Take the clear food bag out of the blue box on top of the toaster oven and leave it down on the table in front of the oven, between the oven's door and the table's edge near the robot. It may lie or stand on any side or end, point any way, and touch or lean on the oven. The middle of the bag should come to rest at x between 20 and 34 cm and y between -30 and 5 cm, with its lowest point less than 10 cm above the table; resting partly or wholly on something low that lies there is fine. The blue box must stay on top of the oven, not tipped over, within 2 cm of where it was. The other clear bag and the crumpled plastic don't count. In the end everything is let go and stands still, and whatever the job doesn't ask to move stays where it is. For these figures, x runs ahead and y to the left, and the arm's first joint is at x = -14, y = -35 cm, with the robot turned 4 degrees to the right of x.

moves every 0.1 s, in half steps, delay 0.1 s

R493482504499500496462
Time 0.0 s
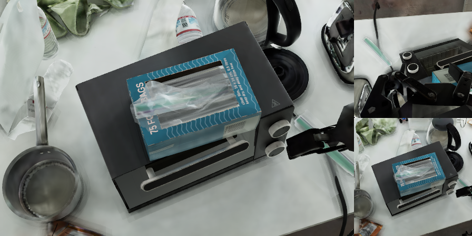C568 R548683309470595507407472478088e612588198

R485464511499498493462
R471440521496498487465
R462432529495498483475
R450434537494498481484
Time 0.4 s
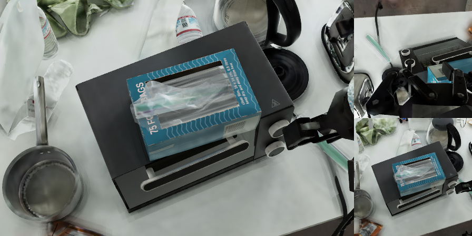C568 R542672312478597505405479476058e608587202

R446440538495500483493
R448460541497498484500
R447470540498498486500
R457482530498500489500
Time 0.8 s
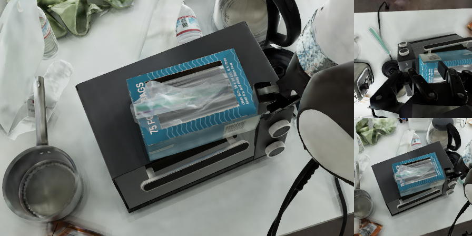C568 R531663320488599503404489476051e601585215

R456486532498500489500
R456492532498498489500
R454496533498498489500
R475498520497500494500
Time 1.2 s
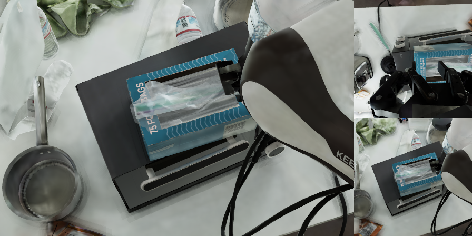C568 R522662327496600501403497475051e595585226

R482496513499500496500
R480498510
R474504516
R481504515
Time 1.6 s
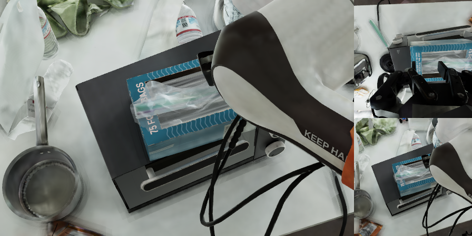C568 R517662329498600500403498475051e591586232

R488500511500500497500
R487500506
R485502508
R487500509
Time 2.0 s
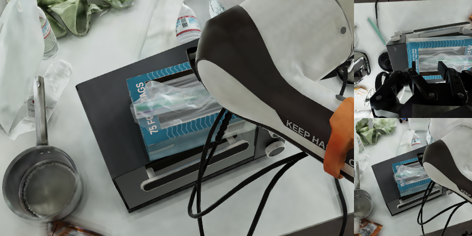C568 R515663331499600500403499475051e589587236

R487500509500500497500
R491500505
R496500501
hold
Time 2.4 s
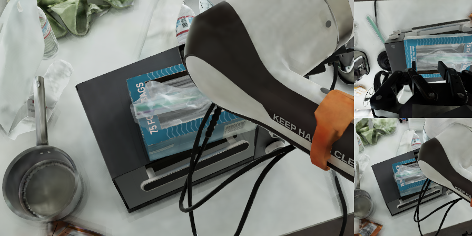C568 R513663332500600500403500475051e588588238

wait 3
R500516506500498500500
R500536508500496500500
R499546511500494500500
R500540508
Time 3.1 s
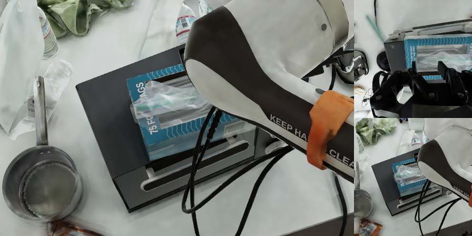C568 R513669333500600500404500472051e588588239

R498526504500496500500
R498522504
R498516504
R498514504
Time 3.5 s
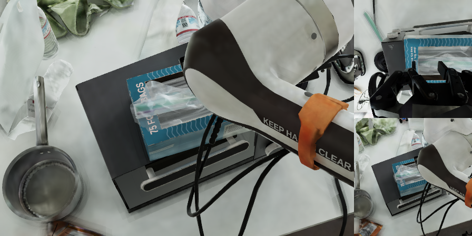C568 R513673334501600500404500471051e587589241

R500514503
R500516503
R500518503
R500514503
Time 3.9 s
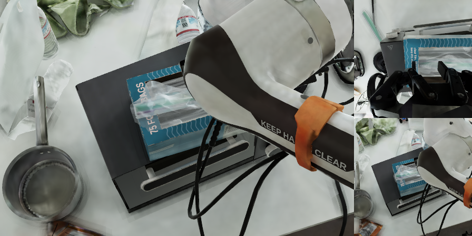C568 R513676334501600500404500471051e587589241

R500508503
hold
hold
hold
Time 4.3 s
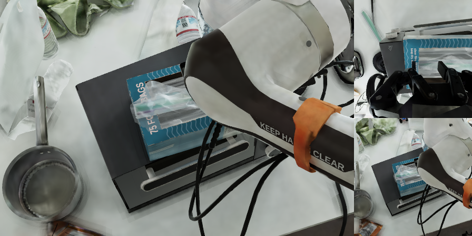C568 R513677334501600500404500471051e587589241

R499500501501500501460
R499502501501500501460
R500502500500500500460
R501500499499500501462
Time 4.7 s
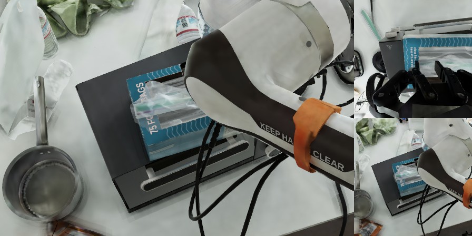C568 R513677334500600500404500471029e587589241

R500498500500500500472
R499498499500498500481
R499500499500500500490
R501500499500500500495
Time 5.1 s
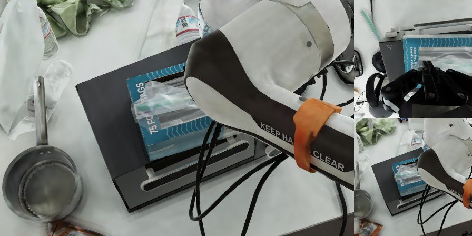C568 R513677334500600500405500470004e587589241

hold
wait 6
R499488501
R499476501
R500452500
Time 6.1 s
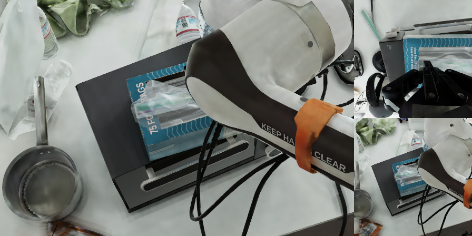C568 R513675334500600501405500470003e587589240

R503438497
R503434489
R507440481
R505468487
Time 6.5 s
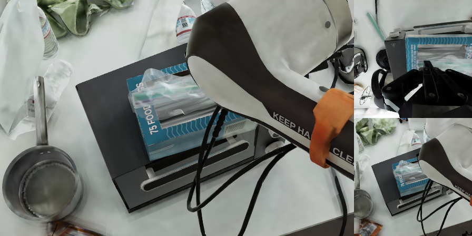C568 R514662332500600500405500470003e588588238

R502490496
R498506504
R498504504
hold
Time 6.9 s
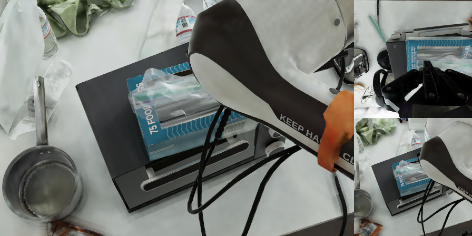C568 R514661331500600500405500470003e589587236

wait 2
R511496482
R522492461
R534492439
R536498432
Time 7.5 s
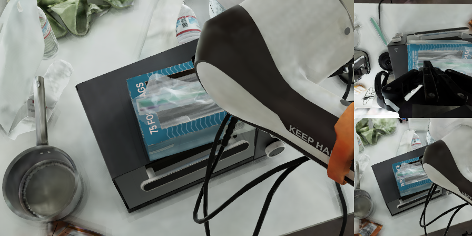C568 R518659325500600500405500470003e592586231

R533504438
R528512442
R530518441
R530522441
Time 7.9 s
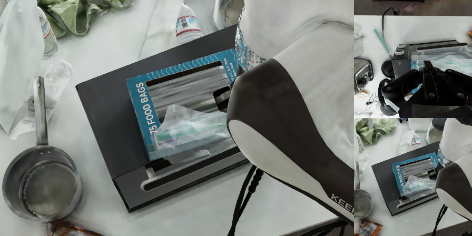C568 R524661312501600500405500470003e598585218

R525532447
R522546453
R520552460
R514556468
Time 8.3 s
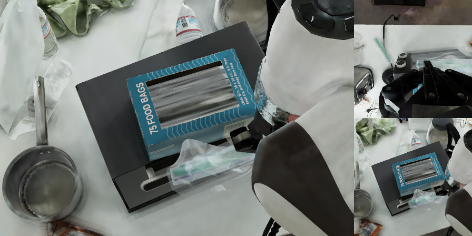C568 R529669302501600500405500470003e602585209

R511560474
R508566479
R506568486
R503566489
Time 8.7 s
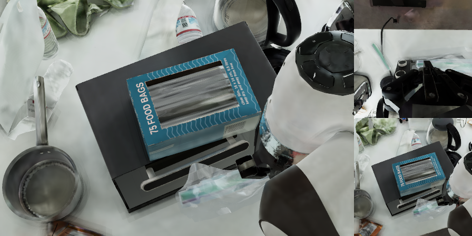C568 R531682298500600500405500470003e603586207

R503566492
R500568494
R499570496
R499570499
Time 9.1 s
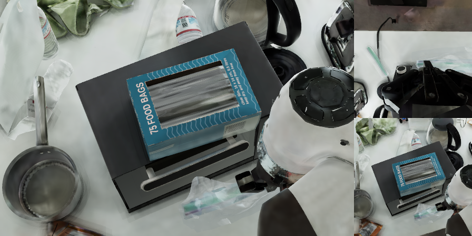C568 R532696297500600500405500470003e601585210

R499570501
R499568501
R500566500
R501568501
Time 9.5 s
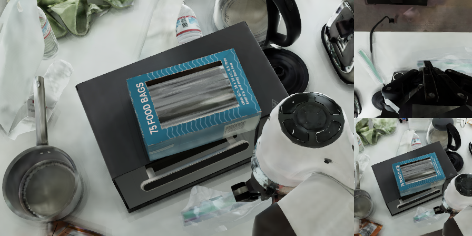C568 R531710296500600500405500470003e597585218

R503568503
R500568503
R499566501
R499558501
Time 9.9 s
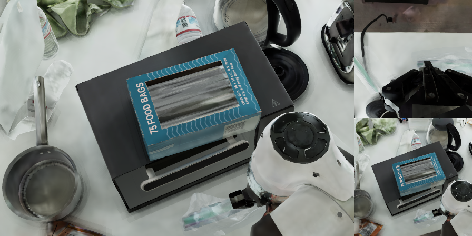C568 R531724297500600500405500470003e592586227

R501550501
R501538501
R501524501
R500520500
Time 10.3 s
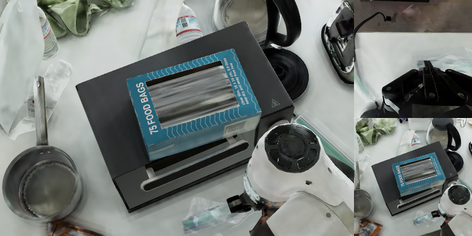C568 R531733297500600500405500470003e589587234

R500520500
R500520500
R500516500
R503514500
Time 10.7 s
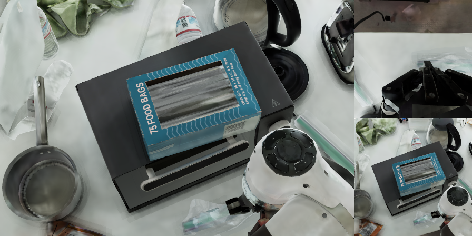C568 R531736297500600500405500470003e587588238

R501516499
R500518500
R500510500
hold
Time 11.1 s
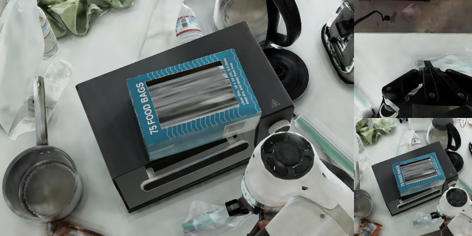C568 R531739297500600500405500470003e586589240

hold
hold
hold
R503500500500498500540
R503500500500498500540
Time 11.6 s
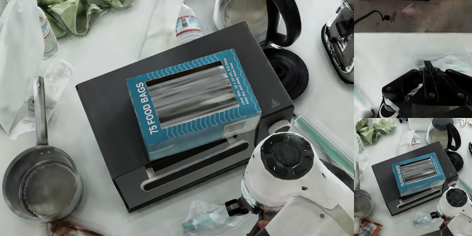C568 R531739297500600500405500470006e586589240

R501500499500500500540
R500500500500500500540
R499486499500500500540
R499474499500500500540
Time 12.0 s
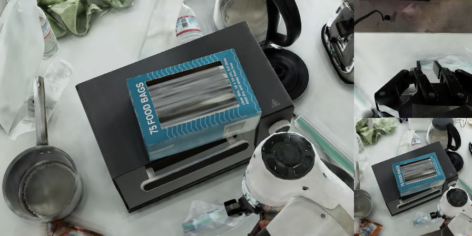C568 R532738297500600500405500470041e587588238

R502440496499500501540
R503416492499500501539
R505402485499500499530
R505408479499498499522
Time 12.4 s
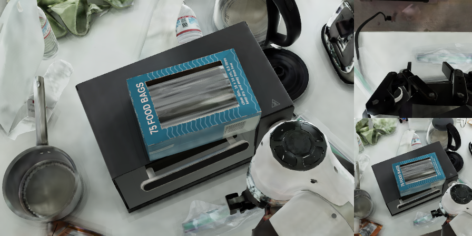C568 R532722296500600501405500470075e592586227

R501452489499498501513
R500490497
R499512501
R497506503
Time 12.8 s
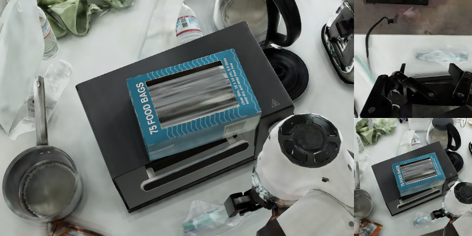C568 R533717294500600500405500469088e596585218

hold
hold
hold
hold
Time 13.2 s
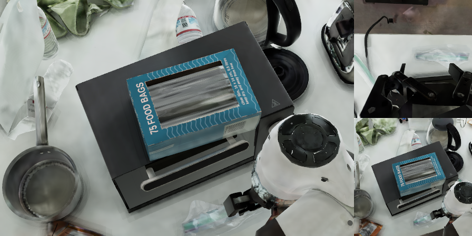C568 R532716295499600500405499469088e596585219

hold
hold
hold
hold
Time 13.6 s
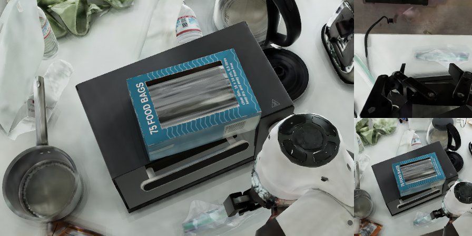C568 R532716295499600500405499469088e596585219

hold
hold
hold
hold
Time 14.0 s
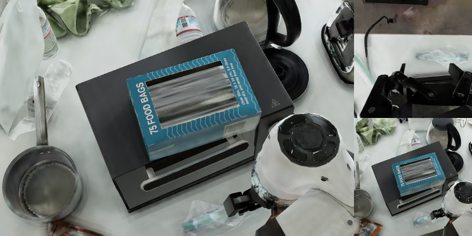C568 R532716295499600500405499469088e596585219

done
